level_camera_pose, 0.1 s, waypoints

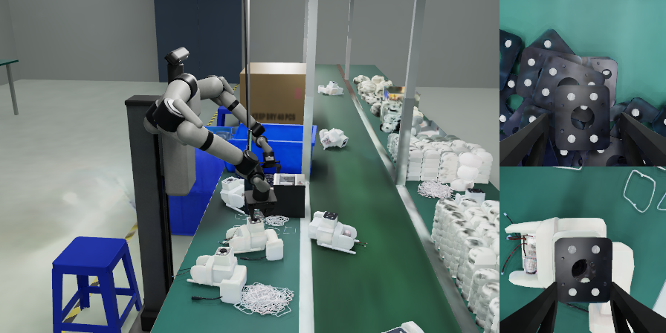R 30 735 1516, -8 95 30, 97 1 22, 44. L 99 839 2104, 8 92 -38, -100 8 -2, 59. Camera 870, 0 34 94, 100 0 0
R507684629492595530597501522044 L525710776508592462400508498059

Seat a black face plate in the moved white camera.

R505685629492595530597501522038 L526710776508592462400507497059
